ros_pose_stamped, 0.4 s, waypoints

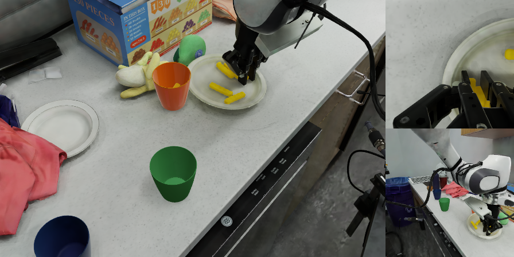R 549 -195 17, 1 0 -100, 43 90 0, 21. Camera 338 438 612, 31 -57 -76, -88 -48 0
pose: {position: {x: 0.5493, y: -0.1945, z: 0.0173}, orientation: {x: 0.220, y: 0.975, z: 0.002, w: 0.004}}
gripper: {position: 0.0206}

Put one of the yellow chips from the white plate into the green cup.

pose: {position: {x: 0.5485, y: -0.1946, z: 0.0141}, orientation: {x: 0.222, y: 0.975, z: -0.001, w: -0.001}}
gripper: {position: 0.0203}
